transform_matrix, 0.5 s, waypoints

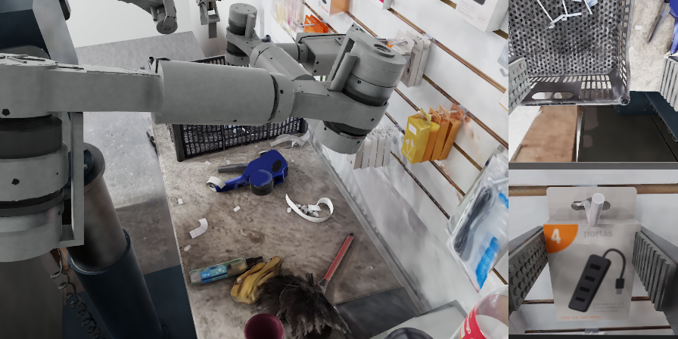R 635 -81 565, 99 -4 -13, -4 -100 0, 56. L 375 440 410, -1 -1 -100, 1 -100 1, 81. Camera 129 -697 968, 23 67 -70, 95 -32 0
right matrix: 0.132 -0.040 0.990 0.635 -0.004 -0.999 -0.040 -0.081 0.991 0.002 -0.132 0.565; gripper: 0.056
left matrix: 1.000 0.006 -0.014 0.375 0.006 -1.000 -0.007 0.440 -0.014 0.007 -1.000 0.410; gripper: 0.081

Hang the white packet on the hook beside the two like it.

right matrix: 0.083 -0.041 0.996 0.640 -0.007 -0.999 -0.041 -0.081 0.997 -0.003 -0.083 0.563; gripper: 0.052
